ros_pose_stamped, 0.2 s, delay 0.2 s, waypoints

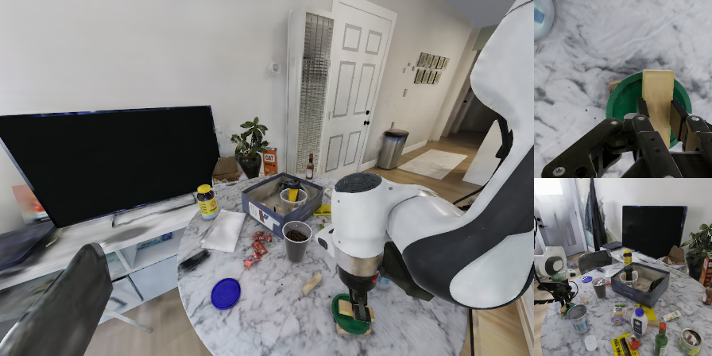R 348 231 59, -17 -8 -98, -51 86 2, 25. Camera 330 533 530, 65 -61 -44, -69 -72 -3
pose: {position: {x: 0.3482, y: 0.2312, z: 0.0592}, orientation: {x: 0.266, y: -0.959, z: 0.015, w: 0.093}}
gripper: {position: 0.0247}

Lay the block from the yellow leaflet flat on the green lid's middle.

pose: {position: {x: 0.3568, y: 0.2339, z: 0.0521}, orientation: {x: 0.274, y: -0.958, z: 0.024, w: 0.087}}
gripper: {position: 0.0000}
